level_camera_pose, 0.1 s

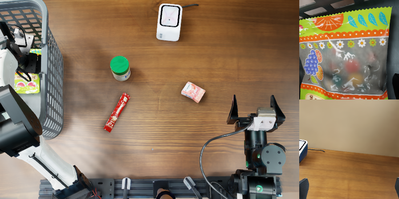R 297 704 219, 7 -1 100, 98 -17 -7, 101. L -450 828 392, -25 92 30, 96 28 -5, 99. Camera 904, -1 95 30, 100 1 0
R574676305507499600598483493101 L387707348475592530596528495099

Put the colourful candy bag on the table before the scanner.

L388710347475592529596527496100
